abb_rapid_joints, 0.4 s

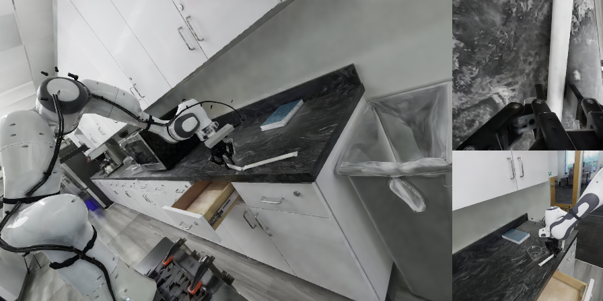R joints 31 32 -19 -115 17 144 -78, 593 127 13, 1 0 -100, -98 21 -1, 30. Camera 120 -692 382, 50 81 -30, 62 -58 -53
MoveAbsJ [30.7,32.2,-18.7,-114.6,16.7,143.7,-77.7], vmax, fine, tool0;
g_MoveTo 29.9;

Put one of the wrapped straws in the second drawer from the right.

MoveAbsJ [31.0,32.1,-18.9,-114.6,16.2,143.2,-77.3], vmax, fine, tool0;
g_MoveTo 7.6;
